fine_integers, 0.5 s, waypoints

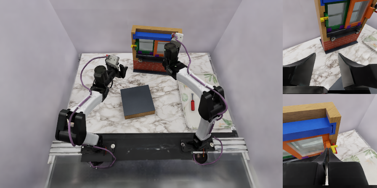R 525 -171 296, 93 -35 -10, -35 -93 3, 0. L 432 152 254, 87 -49 -3, -49 -87 0, 60. Camera -167 47 949, 50 -1 -87, -2 -100 0
52550,-17092,29647,21284,-3642,19077,0,43220,15163,25414,19653,-5160,19006,5971

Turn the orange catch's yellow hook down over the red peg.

52674,-16174,30281,21583,-3389,19541,0,43218,15159,25424,19632,-5165,19026,6030
